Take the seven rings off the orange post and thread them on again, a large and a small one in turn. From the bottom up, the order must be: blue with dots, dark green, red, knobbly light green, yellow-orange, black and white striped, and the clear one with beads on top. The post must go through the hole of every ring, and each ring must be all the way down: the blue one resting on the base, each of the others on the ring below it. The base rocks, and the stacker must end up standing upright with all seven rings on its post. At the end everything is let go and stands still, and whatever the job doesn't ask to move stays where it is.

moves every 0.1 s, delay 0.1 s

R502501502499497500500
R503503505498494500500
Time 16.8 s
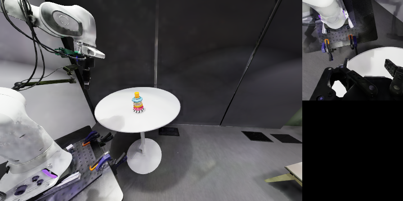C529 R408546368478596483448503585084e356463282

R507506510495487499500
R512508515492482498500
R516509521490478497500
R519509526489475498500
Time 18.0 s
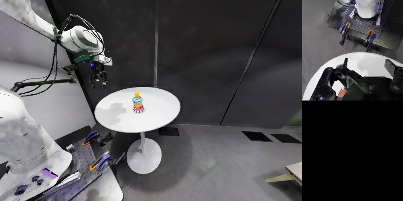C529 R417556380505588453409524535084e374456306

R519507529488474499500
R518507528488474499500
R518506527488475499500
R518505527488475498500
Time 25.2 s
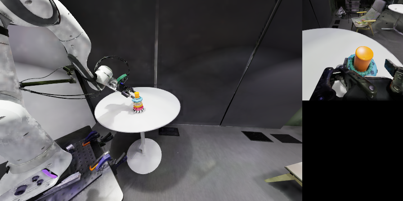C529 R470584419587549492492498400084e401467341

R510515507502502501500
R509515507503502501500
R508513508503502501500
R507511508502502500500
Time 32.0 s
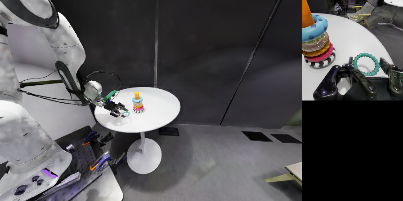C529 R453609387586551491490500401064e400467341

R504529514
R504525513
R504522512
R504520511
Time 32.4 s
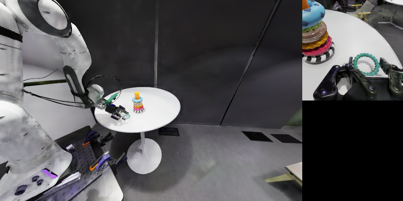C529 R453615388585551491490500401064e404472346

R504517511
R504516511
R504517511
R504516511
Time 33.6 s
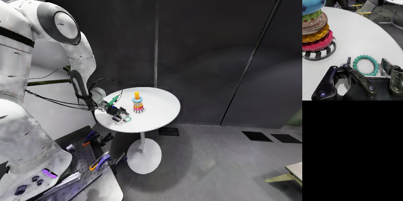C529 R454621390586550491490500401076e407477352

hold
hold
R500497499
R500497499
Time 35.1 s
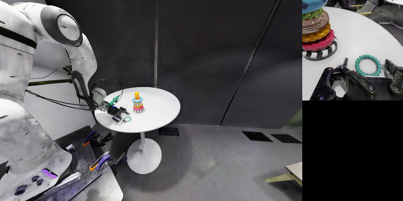C529 R455622391586550491490500401084e407478353

hold
hold
hold
hold
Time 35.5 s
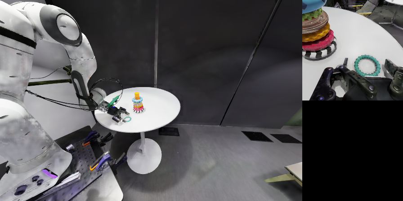C529 R454622390586550491490500401084e407478353

hold
R493494501
R486487501
R478475505502502500460
R471464507503503500460
R478464510509507499460
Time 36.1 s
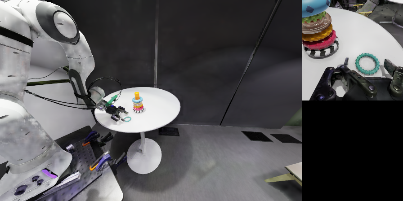C529 R451619392586551492490502401077e405475351

R486468511515511498464
R494474512520514498473
R497480513522516499481
R498483515523517499490
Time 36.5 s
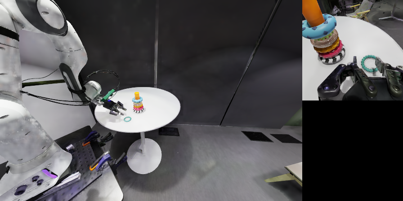C529 R447609396586551492481517403042e400470346

R498484519524517499500
R499484521524517500500
R499485522524518500500
R499485522524518500500
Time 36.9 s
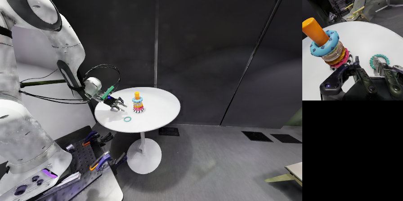C529 R448604401585552492468539413036e398468343

R499485522524518500500
R498486522524518500500
R498486522524518500500
R498486522524518500500
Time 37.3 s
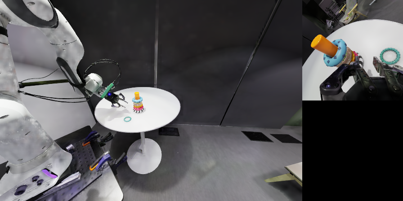C529 R449598407584553491456558431036e397467341

R498487522524517500500
R498487522524517500500
R498487522524517500500
R498487522524518501500
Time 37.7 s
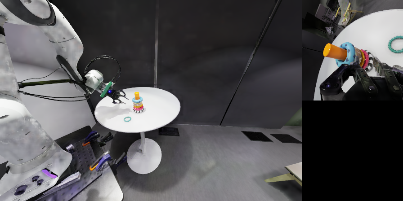C529 R450593413584554492449573455036e396466340

R498487522524518501500
R498488522523518501500
R498488521523517501500
R498491518519515501500
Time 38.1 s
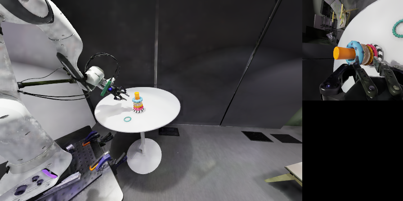C529 R450588419583556493444581482036e395466339

R497494515516513501500
R496497511511510501500
R496500509508508501500
R495502506505506501500
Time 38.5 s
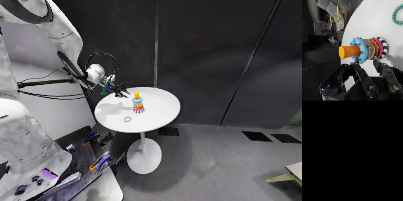C529 R451585422582556494444583501036e395465339

R495504504502504501500
R495505503501504502500
R495505503500503502500
R495505503500503502500
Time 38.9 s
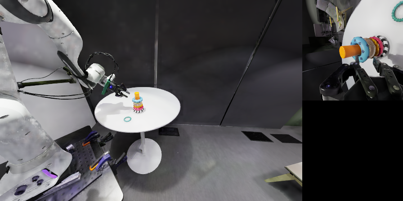C529 R451584423582557494444582504036e395466339

R496504503
R497504503
R499504502
R501504500
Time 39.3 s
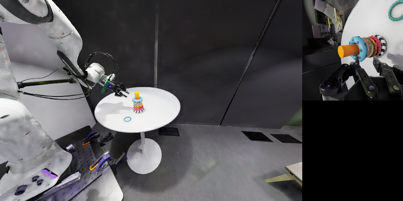C529 R449585424581558493442581506036e395466340

R502503499
R502501499
hold
R500498500
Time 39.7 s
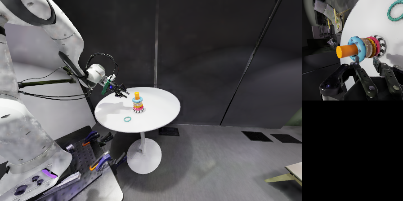C529 R450586424581558492442581506036e396466341

R500498500
hold
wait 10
R508504499
R516509498
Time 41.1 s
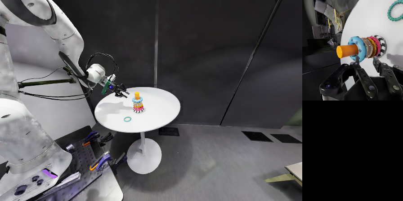C529 R450586424581558491442582506036e396467341

R521513498
R522517500
R518518502
R515518504
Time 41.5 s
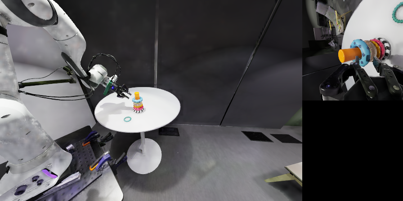C529 R455587422582557489443582506036e397467342

R513517506502498501500
R511515507503498500500
R510514507503498501500
R510515507503498501500
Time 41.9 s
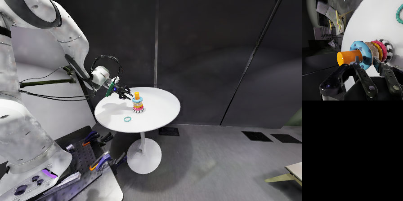C529 R458590421582556489444583504036e399468343

R510514507503499501500
R510514507503499501500
R507512508503499501500
R505511508503499501500
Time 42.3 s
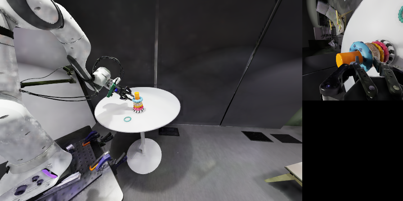C529 R461591420582556489444583504036e400469343

R503510508503499501500
R503509508503499501500
R503508507503499501500
R503508507503499501500
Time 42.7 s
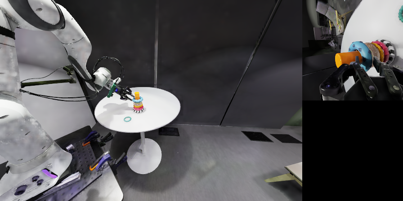C529 R461592421582556489444582504036e401469344

R502508506503499501464
R501506504502499501464
R500503502501499500467
R499501501501499500474
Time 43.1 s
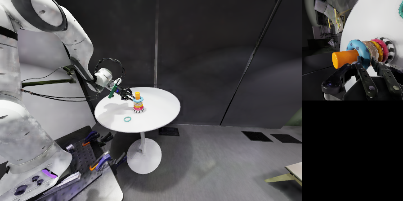C529 R462593422582557491443582506027e402470345

R498500501500500500474
R498500500500500500474
hold
hold
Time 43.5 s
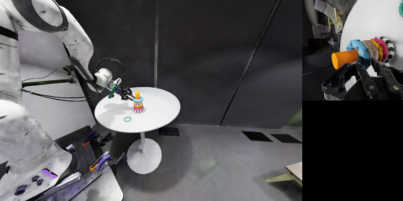C529 R462594423582557492443582506027e402470345

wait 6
R499493498
R499486497
R499475497
R499464496
R498446495
R497432494
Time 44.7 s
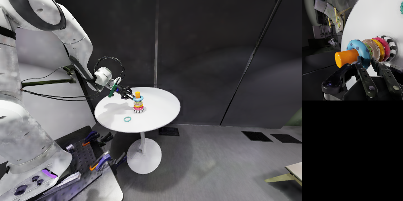C529 R462590423582557493443582507027e401469343

R496423493
R495420492
R481429497
R467439503
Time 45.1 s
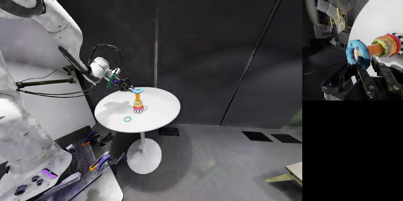C529 R462571425582557493443582508027e394463334

R456462509
R452480514
R452493517497500501490
R465498513497501501490
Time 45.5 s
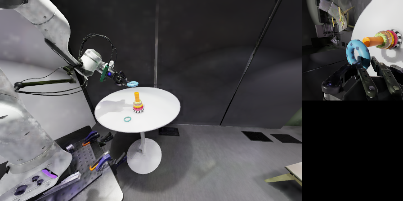C529 R450560429582556494444583507027e389461330

R467503515498502502490
R466507517499502502490
R461509521499503501490
R467507517499503501490
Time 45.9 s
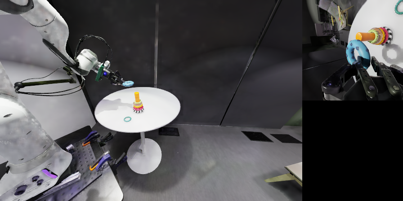C529 R440561434582557494444582505027e388462334

R465510517499503501490
R465513518499503501490
R461516520499503501490
R468513516499503501490
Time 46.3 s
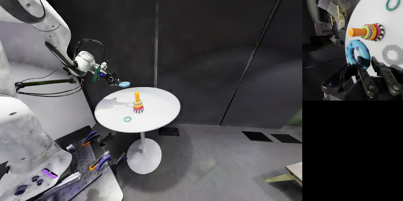C529 R431564439582557494444582506027e389465340

R467516516499502501490
R465519516498502501490
R500500500500500500490
R500500500
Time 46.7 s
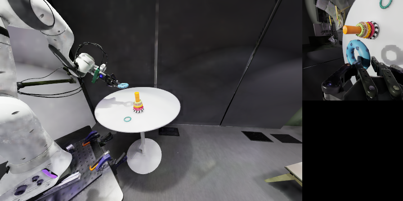C529 R427568442581558494443582506027e390467344

R503493496
R502492497
R501492497
R500492497
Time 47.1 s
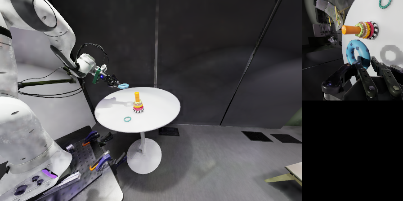C529 R428569442581558493442581506027e390468345

R499492497
R499492497
R500494497
R500496497
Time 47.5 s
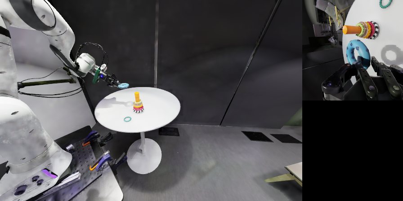C529 R428568442581558493443582507027e390468344

R500499498
hold
hold
hold
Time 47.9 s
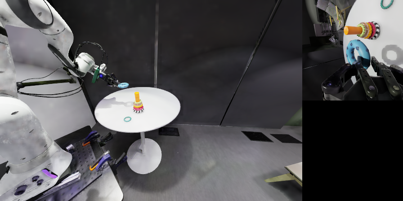C529 R428567441582557494443582507027e390467343

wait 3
R508501507500499500490
R516503512500498500490
R527506520500497500490
R534509527500496501490
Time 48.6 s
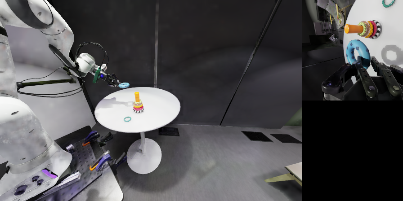C529 R430567442582557496443582505027e390467343

R537512531499496501490
R538517535499496502490
R538521537499497502490
R537524538500497502490
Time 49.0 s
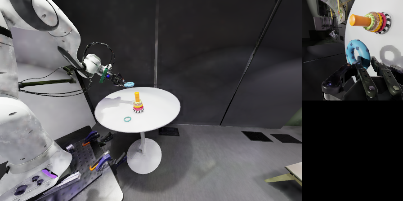C529 R441568449582557500443582502027e394469346

R528521532
R528523531500497501490
R529525533500496501490
R532527535500495501490
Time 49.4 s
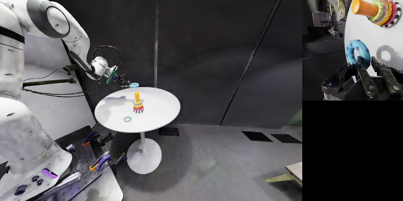C529 R450573456582557504443582499027e399473351

R527524529500497501490
R528527529500497501490
R529529531500497501490
R532532534500497501490
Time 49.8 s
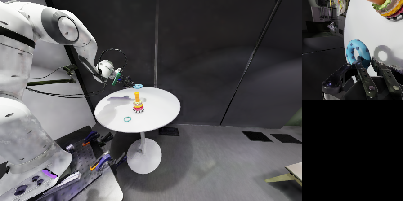C529 R458578462582557508443582496027e403478355

R527528529
R529530530500498501490
R530530532501497501490
R533532534501496501490
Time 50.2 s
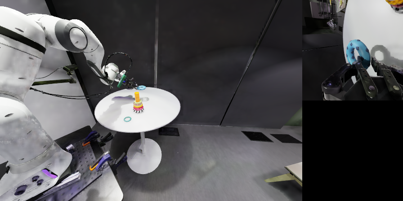C529 R466585468582557510443582493027e407485360

R528528529
R530530529501498501490
R531531532501497501490
R534533534501497501490
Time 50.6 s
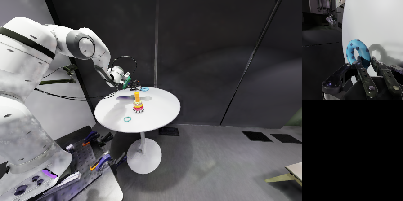C529 R474591474581557514443582491027e411492364

R528530529
R530531530501497500490
R531532532501497500490
R534534533501496500490
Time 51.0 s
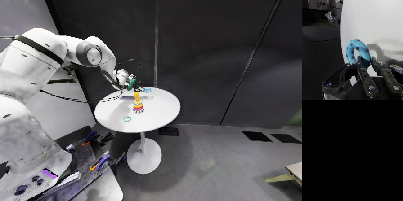C529 R482597480580558517444582489027e415500368

R527528526
R523531523
R519531521501499500490
R516530520
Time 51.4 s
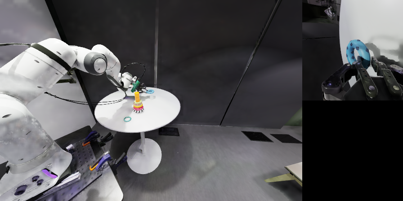C529 R489604486579558520444582486027e418510371

R513529516
R510527513
R507525511
R505521510
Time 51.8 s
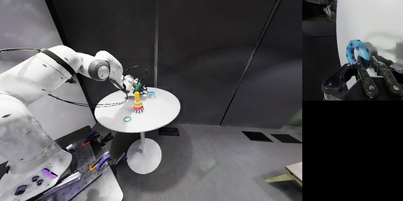C529 R492610488579558520444581485027e419517372

R504519509
R503516508
R503516507
R503516507
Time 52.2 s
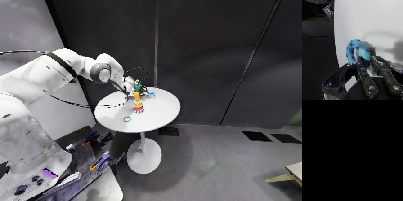C529 R492614489579558521443581485027e420520373

R503516506
R503513506
R502511506
R502509506
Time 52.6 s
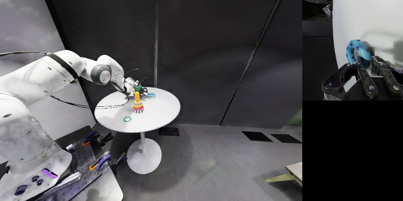C529 R493616489579558521444581485027e420522374

R502508506
R502508505502501499514
R502508505502501500510
R502505504502501500510
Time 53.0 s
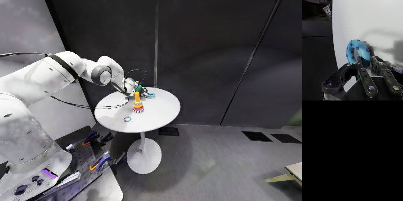C529 R493617490579558521444581485030e419524374

R502502503
hold
hold
hold
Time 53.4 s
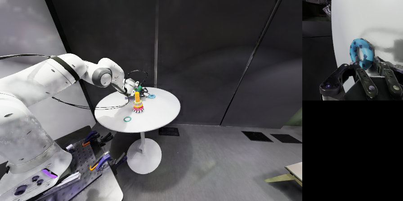C529 R493618491579558521444582487036e419526375

hold
R499500498
R499500498
R499500498
R499500498
R499500498
R499500498
R499500498
R499500498
R499500498
R499500498
hold
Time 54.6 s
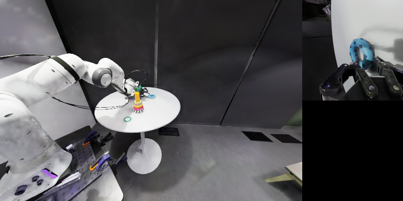C529 R493618491579558521444582487036e419526375

R499498499
R500498499
R500498499
R500498499
R500498499
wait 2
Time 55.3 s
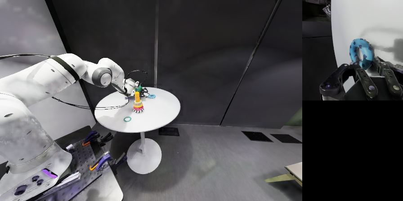C529 R493618490579558521444582487036e419526375

hold
hold
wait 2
R493494499
R486487497
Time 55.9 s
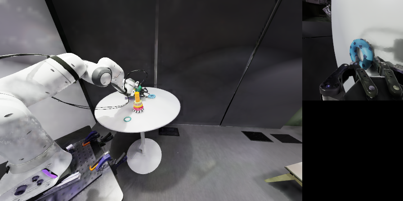C529 R493618490579558521444582487036e419525374

R472477490498499500540
R460469484496499499540
R456469474490496498540
R456473466484495497537
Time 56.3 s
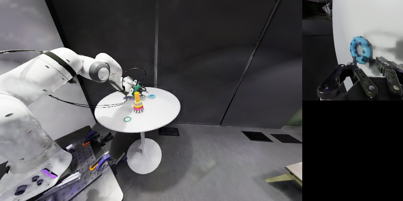C529 R486613489578558522444581485051e417517374

R466481466484496497529
R468485463481495498521
R468487462479494498512
R469489465480495499500
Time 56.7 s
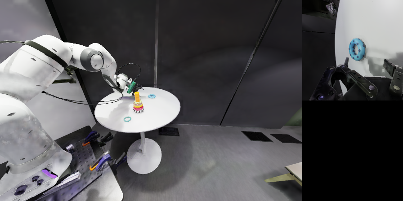C529 R476607482579558520448580471082e413504371

R467487464479494498500
R465485463478494498500
R468486467480494498500
R469484465479494498500
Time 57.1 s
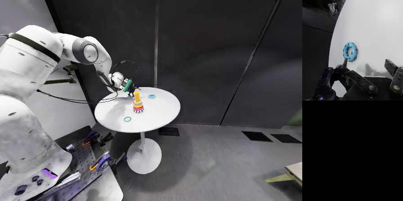C529 R468604472579559515453575453085e410496367

R470483462478493498500
R476486468481495499500
R476485465479494498500
R477483462477492498500
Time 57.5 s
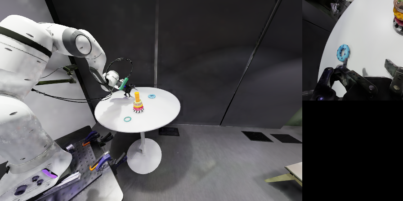C529 R461601463580559510459566437085e406488363

R481486470481494499500
R482485467480494498500
R483483464478493498500
R484482458474491498500
